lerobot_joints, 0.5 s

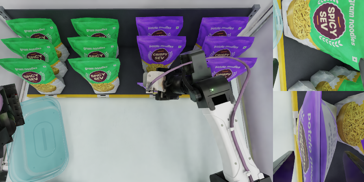R joints 19 113 126 -70 -29 -69, 422 -104 273, 28 61 -74, 94 -1 35, 50. L joints 3 79 93 -63 -36 -87, 338 398 330, 50 62 -61, 77 1 64, 85. Camera 181 -22 902, 32 2 -95, 2 -100 -1
{"right_j1.pos": 18.6, "right_j2.pos": 113.0, "right_j3.pos": 125.6, "right_j4.pos": -70.5, "right_j5.pos": -28.9, "right_j6.pos": -69.0, "right_grip.pos": 58, "left_j1.pos": 2.9, "left_j2.pos": 79.0, "left_j3.pos": 93.0, "left_j4.pos": -62.6, "left_j5.pos": -35.9, "left_j6.pos": -87.3, "left_grip.pos": 99}

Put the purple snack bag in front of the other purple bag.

{"right_j1.pos": 16.7, "right_j2.pos": 115.2, "right_j3.pos": 126.4, "right_j4.pos": -60.3, "right_j5.pos": -27.6, "right_j6.pos": -73.3, "right_grip.pos": 100, "left_j1.pos": 2.9, "left_j2.pos": 79.0, "left_j3.pos": 93.0, "left_j4.pos": -62.6, "left_j5.pos": -35.9, "left_j6.pos": -87.3, "left_grip.pos": 100}
